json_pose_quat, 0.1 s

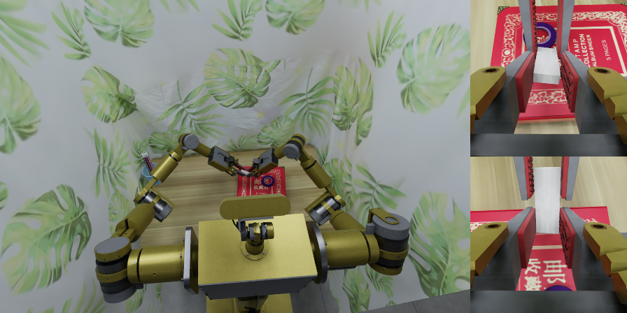R 496 -48 159, 10 56 -82, 99 -17 0, 21. L 502 -13 169, -13 -73 -67, -98 18 0, 23. Camera -193 46 1306, 57 -2 -82, -7 -100 -3
{"right": {"position": [0.496, -0.048, 0.159], "rotation": [0.194, -0.730, -0.615, -0.229], "gripper": 0.021}, "left": {"position": [0.502, -0.013, 0.169], "rotation": [0.310, 0.585, -0.702, 0.262], "gripper": 0.023}}

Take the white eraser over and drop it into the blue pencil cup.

{"right": {"gripper": 0.014}, "left": {"gripper": 0.013}}
